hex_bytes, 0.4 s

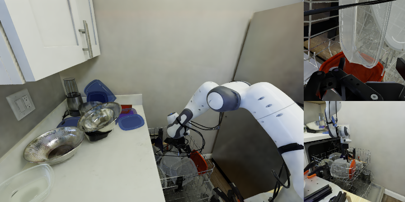R 265 781 703, 34 90 -28, -48 42 77, 87. Camera 551, 1 42 91, 100 -1 0

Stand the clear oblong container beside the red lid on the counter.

7F77DD8827F4826811004
